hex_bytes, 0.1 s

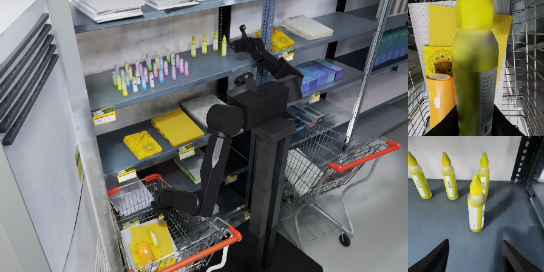R 175 727 1981, -58 31 75, 79 1 61, 54. L -225 1383 1299, -18 98 12, 91 12 41, 27. Camera 1214, 0 56 83, 100 0 0

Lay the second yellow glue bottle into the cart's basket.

8107F180780D80E8137277D682895C8267CB80BFFF
